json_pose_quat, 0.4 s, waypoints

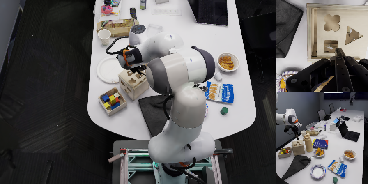R 524 171 213, 0 2 -100, 73 69 2, 0. Camera -234 173 1378, 46 -1 -89, 0 -100 1
{"arm": {"position": [0.524, 0.171, 0.213], "rotation": [0.003, -0.395, -0.919, -0.011], "gripper": 0.000}}

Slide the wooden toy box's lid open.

{"arm": {"position": [0.531, 0.165, 0.195], "rotation": [-0.002, -0.403, -0.915, 0.001]}}
